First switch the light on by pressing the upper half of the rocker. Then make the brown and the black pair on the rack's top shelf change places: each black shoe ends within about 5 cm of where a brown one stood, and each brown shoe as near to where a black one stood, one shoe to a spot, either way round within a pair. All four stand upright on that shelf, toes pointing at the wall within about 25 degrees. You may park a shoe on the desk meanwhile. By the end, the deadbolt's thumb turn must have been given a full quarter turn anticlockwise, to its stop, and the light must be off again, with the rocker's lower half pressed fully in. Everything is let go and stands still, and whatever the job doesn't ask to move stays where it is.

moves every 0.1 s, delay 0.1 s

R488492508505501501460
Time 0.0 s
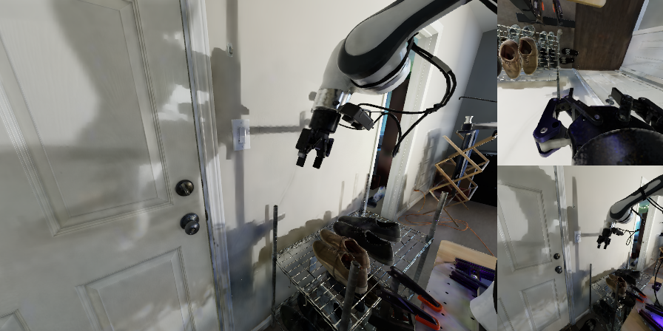C515 R545543365471595495423473442088e645449287

R477484516510502503460
R459472529518503505460
R445463537524504506460
R435458544528505507460
R430456549529505507460
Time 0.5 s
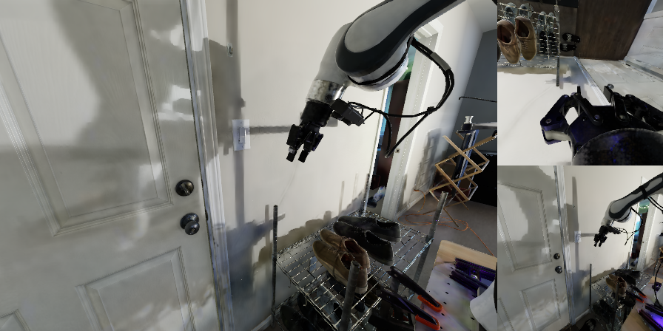C515 R530532374464591520423483439045e641449288

R429457552529505507460
R429458554528505508460
R434464554525505508469
R439469553522505508478
R451479547517503507487
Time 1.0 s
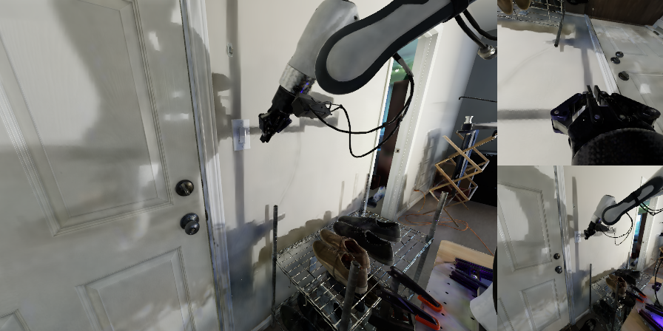C515 R509518391459575552420498440002e629448292

R461485542513502506500
R473490529507501504500
R482492518504501503500
R487493509502500503500
R490493504
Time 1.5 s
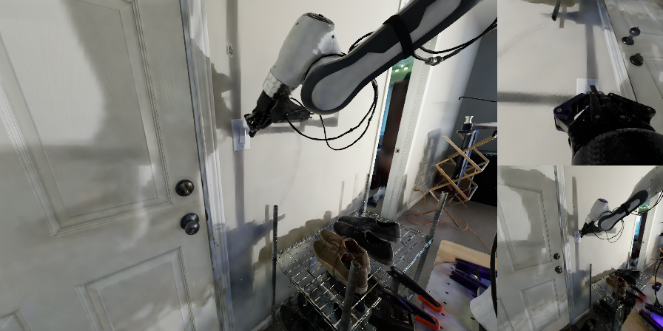C515 R502516399458569559419501441000e622448299

R493494503
R494494503
R495496504
R496498503
R498500502
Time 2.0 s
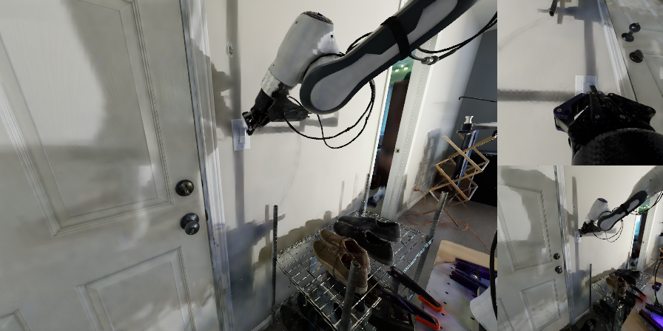C515 R501515400457568560419500441000e622448299

hold
hold
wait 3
R499499502
R497499504
R496499505
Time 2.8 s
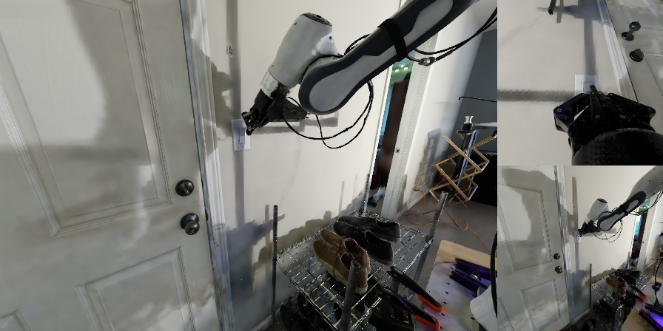C515 R500515400456568559419500441000e621448301

R495500507
R495501509
R495502509
R495502509
R494501509
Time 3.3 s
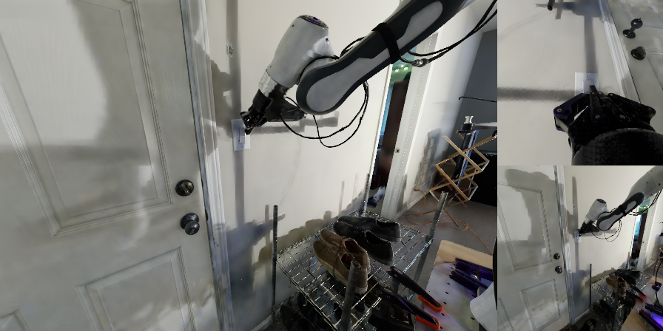C515 R499515403456567560420500441000e620448303

R494501508
R494501508
R495501508
R496501508
R496501508
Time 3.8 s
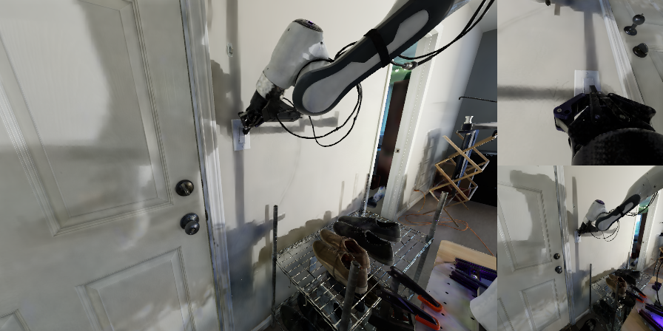C515 R497514405455567559420499440000e619449307

R496502507
R497502506
R498502506499502498500
R498502506499502497500
R499502506499502497500
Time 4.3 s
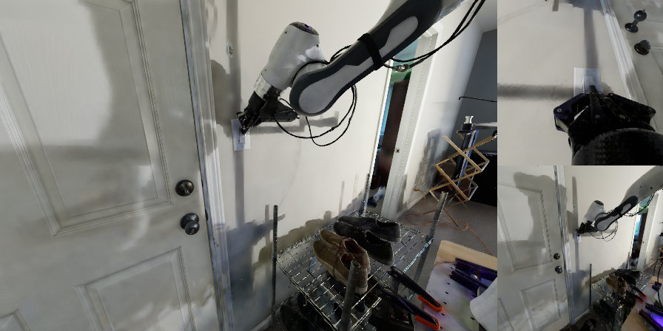C515 R495514408455567559420499440000e618449310

R499502505499501497500
R499502506
R499502506
R498502507
R498502509
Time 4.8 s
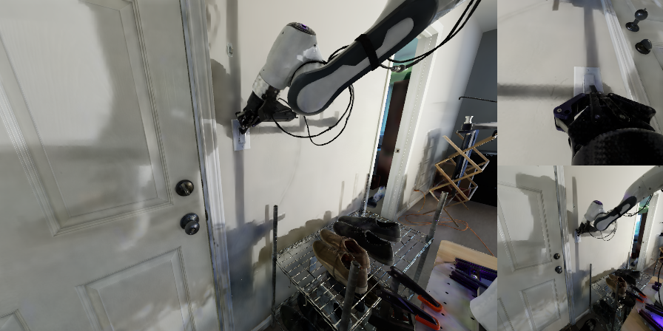C515 R494514408455567559420499440000e618449311

R497502510
R496502511
R500500500500500500500
hold
hold
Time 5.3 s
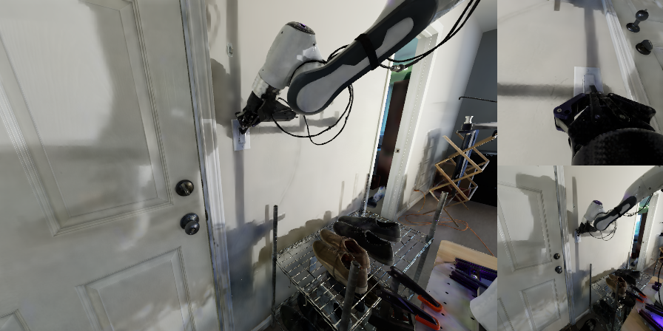C515 R494514408456567559420500440000e618449310

hold
R508500487498500499500
R516500474497501498500
R517500473497500498500
R530505468494501494540
R541510468491502491540
R551514467488503489540
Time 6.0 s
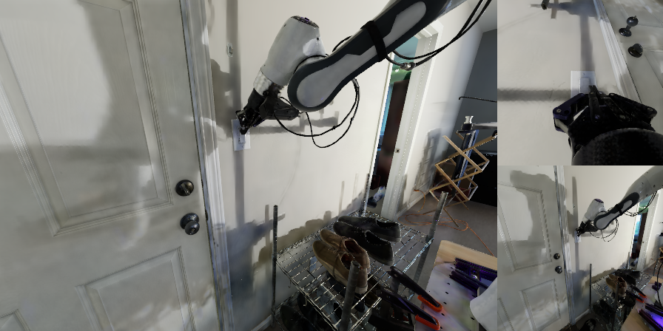C515 R497515402456571555419496441012e620449305

R546512472490503490540
R549515477490502490538
R551520481488502489529
R556526484486502489521
R547522486488501491513
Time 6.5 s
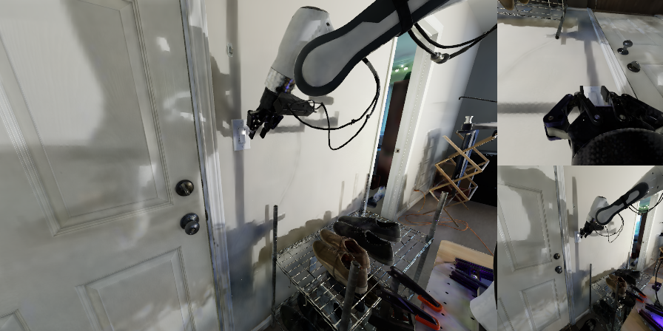C515 R513521397468583545416497446057e625448297

R546522487487501491500
R546524487486501490500
R550526488484501490500
R542521488487501492500
R542521489486501492500
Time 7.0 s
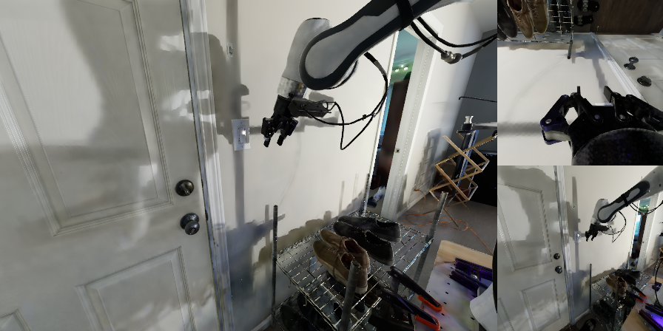C515 R526529397477591534414497449059e627448297

R543523488485500492500
R546525488484500491500
R538521489486500493500
R537523490486500493500
R538525491484500493500
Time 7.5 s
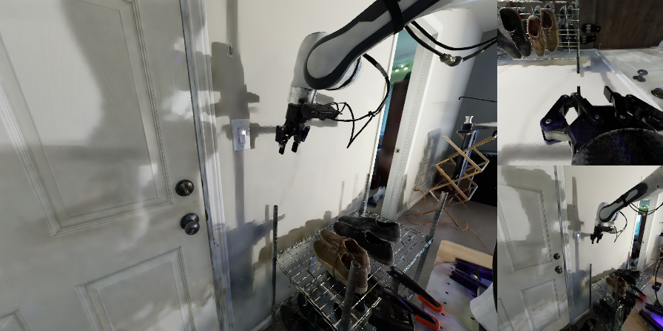C515 R539536398487597522412499452059e628447299

R542528492482501492500
R535523493485501494500
R535523494484501494500
R535522494483500493500
R537523494482500493500
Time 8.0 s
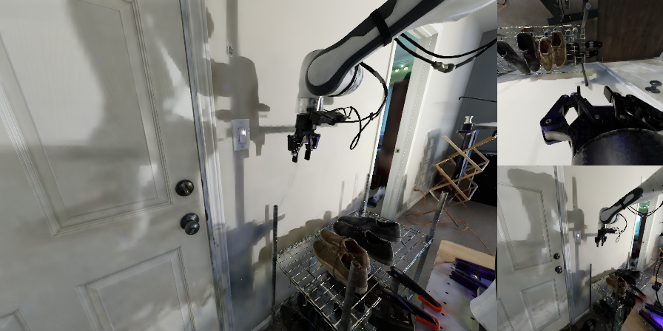C515 R554546398497600507410500456059e627447303

R530518495484500494500
R526516496487500496500
R522514495490499497500
R520511494491499498500
R519509493493499499500
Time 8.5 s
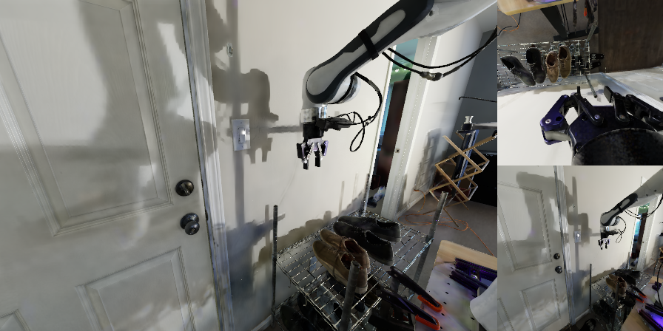C515 R564553400502600496409500458059e626448308

R517507493493498499500
R515506491494498499500
R514506490494498499500
R513505489494498499500
R513505489495498499500
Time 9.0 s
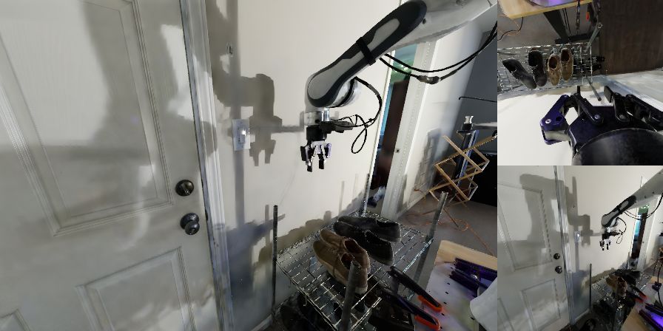C515 R568556401503600493409500458059e626448310

R514505490495499499500
R512504489495499499500
R510503489495498499500
R507502489496498499500
R506501489496498499500
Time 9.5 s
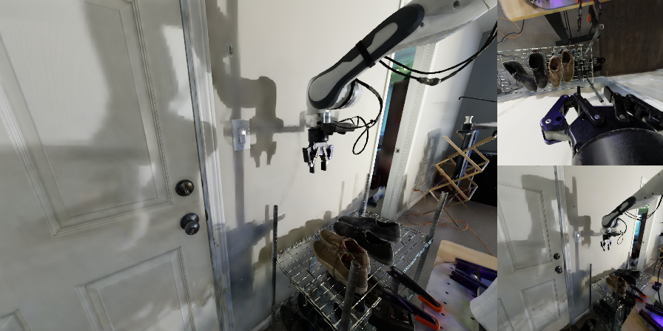C515 R570557401504600491409500459059e626448311

R506500489496498499500
R506500489496498499500
R505499491497498500500
R503499494
R501498495
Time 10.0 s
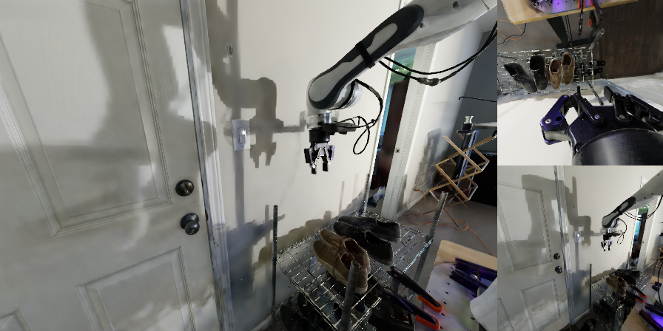C515 R572557399505599489410500457059e626448311

R499498496
R498498496
R498498497
R499498498
hold
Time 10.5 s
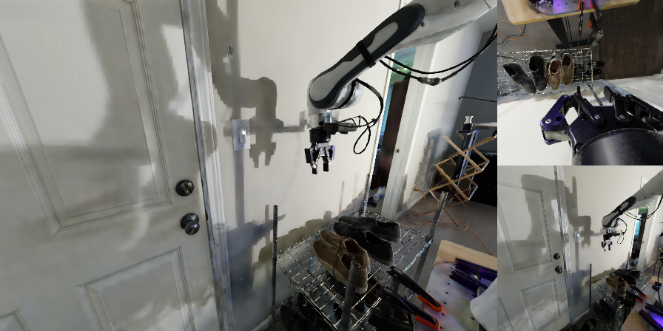C515 R572557398505599488410499457059e626448310

hold
hold
hold
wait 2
R506514498499494501500
R513528496499488502500
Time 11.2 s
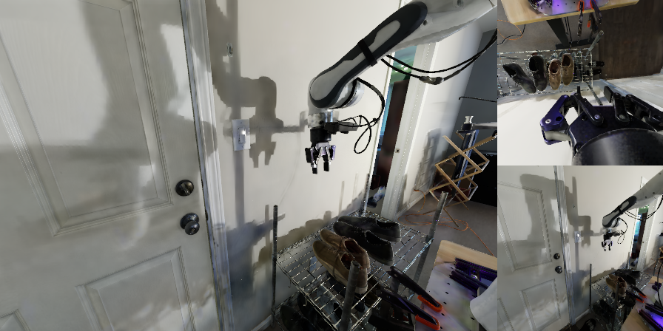C515 R572557398505599488410499456059e626448310

R522547493498480503500
R528562492498474505500
R533574491497470506500
R535581490497467507500
R536584491497465507500
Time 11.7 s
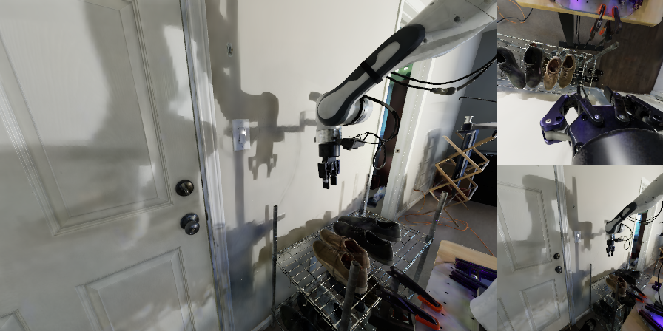C515 R583577393504599484429492430059e626449314

R537584491497464507500
R537584492497464507505
R537584493497464507505
R537584493497464507505
R537585493497464507500
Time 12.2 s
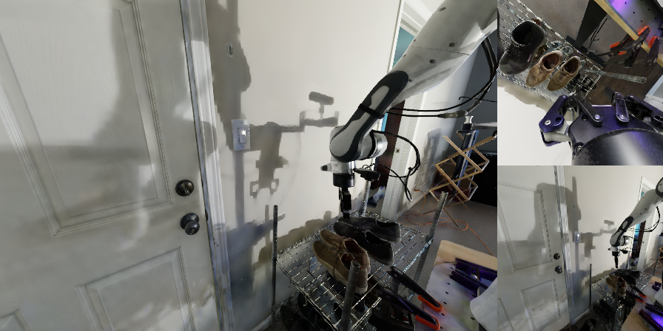C515 R599608386504598480472481406064e623454331

R537585494497464507500
R536584495497464506500
R532580496497467506500
R527575497498469506500
R519564501498474505500
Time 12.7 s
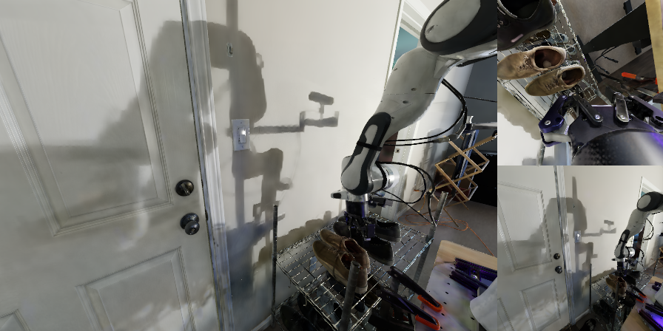C515 R612632381506597476510476403065e621464349

R514554505499479504500
R505538508500486503500
R500524510501492503500
R496514510502495502500
R496508510502497502500
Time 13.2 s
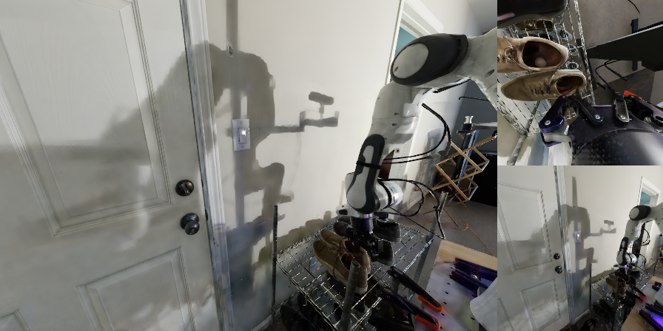C515 R616644380508596474526473407065e621474360

R496506509503498502500
R496506508502498502500
R497506506
R497506504
R497505502
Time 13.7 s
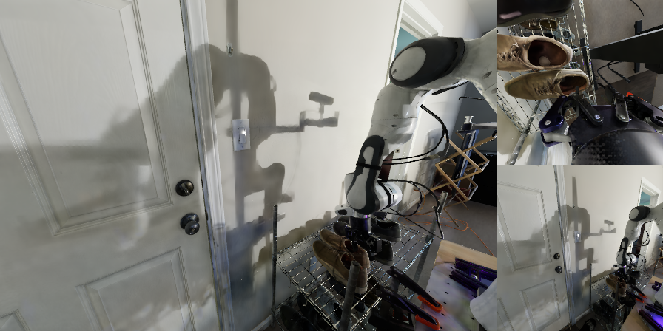C515 R616645382507597476529475407065e621475361

R498503500
hold
hold
R500498500
R500498500
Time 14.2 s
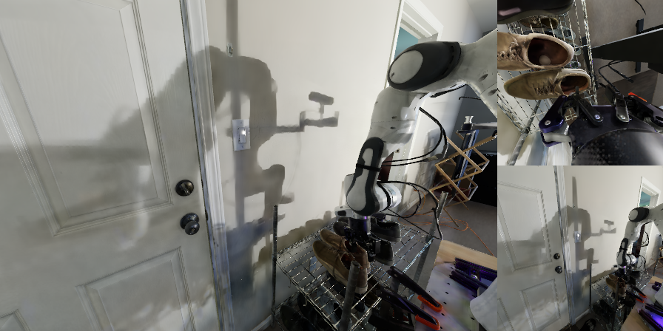C515 R615646382507597477529476407065e621477362

R500498500
R500498500
R500498500
R500498500
R500498500
R500498500
R500498500
R500498500
R500498500
R500498500
R500498499
R501499499
R501499498
R501499498
R501499498
R500508494500501500500
R500516490500502500500
R500531486
R500545484501503500500
R501554485501503500500
R502559487
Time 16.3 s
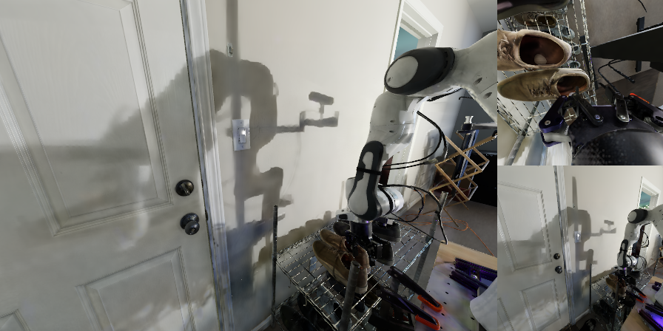C515 R615652378506597476528475407065e621481365

R503552493
R503545498
R502532502
R501522505
R501515506502501498487
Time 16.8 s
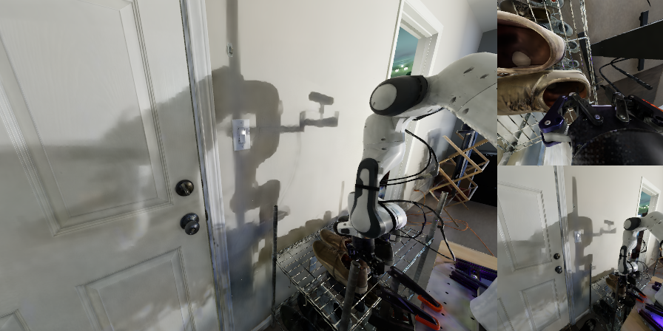C515 R616664374505597475527475407065e619492372

R501511506502501498487
R501510504502501498491
R502510503
R501509502
R501508501
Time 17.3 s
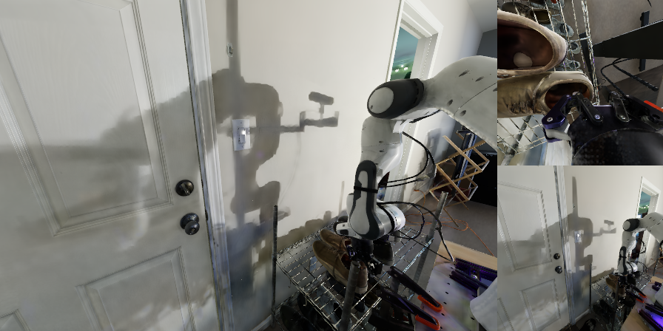C515 R616665375506597476526475407052e618494373

R501505501
R501502501
hold
R500498501
R499498500500500501460
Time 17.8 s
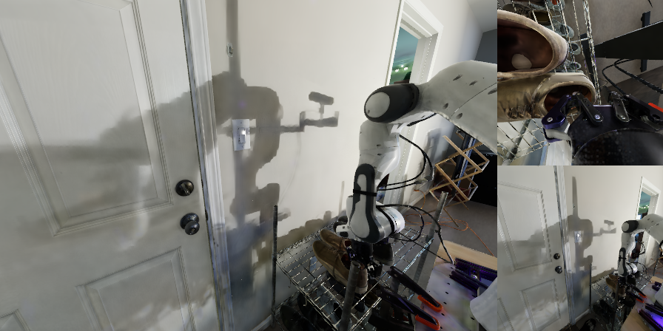C515 R616667376507597477526476406052e616496373

R499498500500500501460
R499498499500500500460
R500498499499500500460
R500498499499500500469
R500498499499500500478
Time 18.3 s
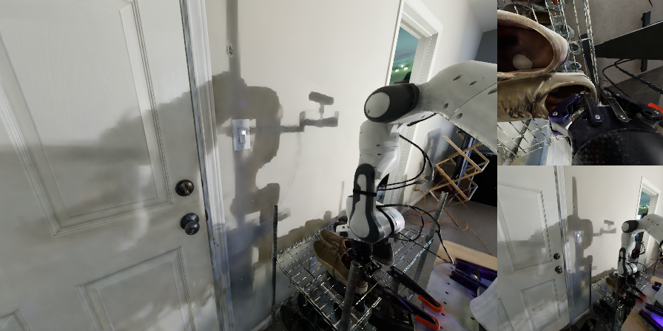C515 R616667376507597477526476406013e616496373

R500498499499500500487
R499498500500500500490
R499498500500500500490
R499498500500500500490
R499498500
R499498500
R499498500
R499498500
R499491500
R499485500
R500476499
R501468498
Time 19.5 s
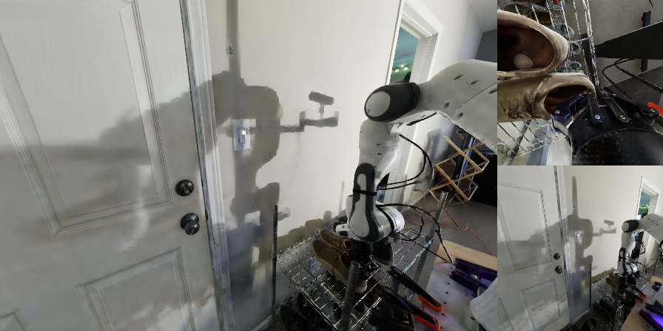C515 R616666376506597477526476406011e617494372

R501465497
R501465497
R501474496
R502482496
R502490496
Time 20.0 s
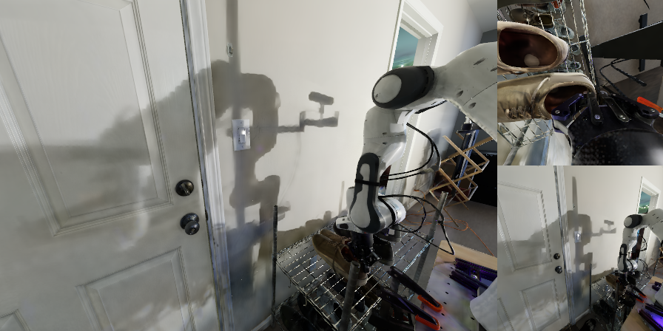C515 R616657376507597478526477406011e617486368

R502495496
R502497497
R502497498
R501497499
R501497499
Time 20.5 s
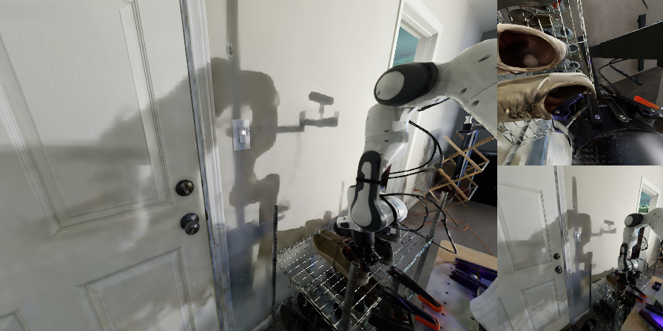C515 R616656375507597477525476406011e618485368

R500497500
hold
hold
hold
hold
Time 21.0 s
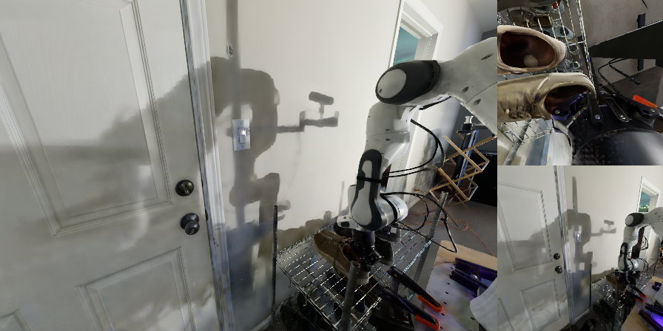C515 R616655375507597477525476406011e618484367

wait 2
R490501499500498500490
R480501498500496501490
R465501497500494500490
R454501497500492500490
R445501498500491499490
R440502499500492499490
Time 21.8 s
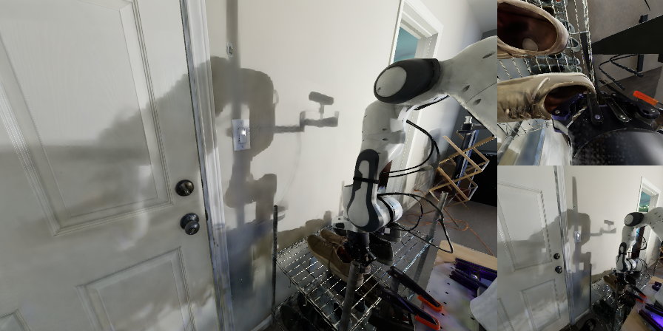C515 R605655373507597477534476409011e613484365

R444505500500494498490
R449508501501495498490
R460514502
R469520502
R480527502
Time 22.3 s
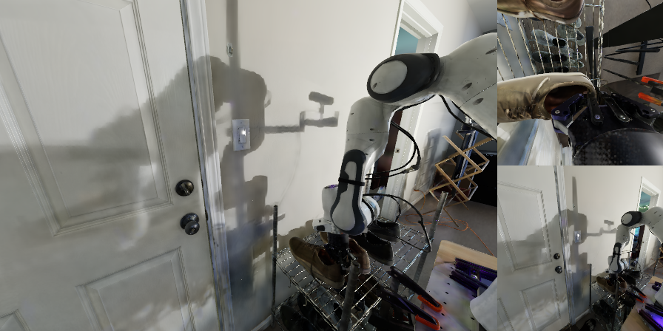C515 R586655372509597478542476412011e603486362

R487533502
R492535502
R495536503
R495532504
R495529504
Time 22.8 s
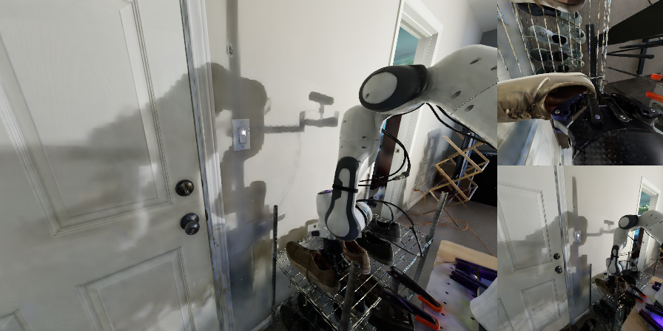C515 R585661372510597476542474413011e600490364

R496523505
R496518505502502500490
R496515505502502500490
R496513505502502500490
R497513504502502500490
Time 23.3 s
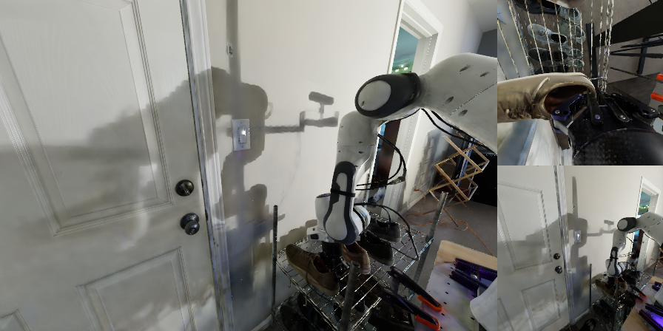C515 R585664372510597476541474413011e599494365

R497513503502502500490
R498512503
R498510502
R499506502
R499502501
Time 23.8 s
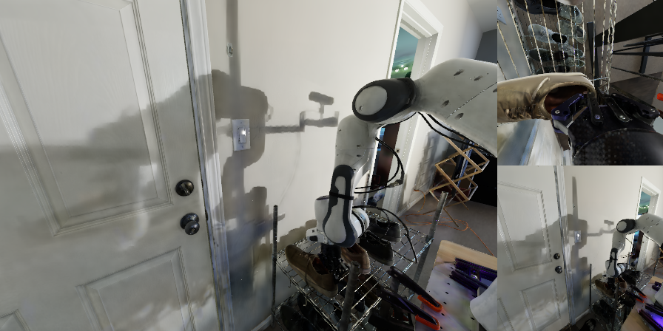C515 R584667373510597477540475412010e598496366

hold
hold
hold
hold
R500499501501500500536
R500499501501500500536
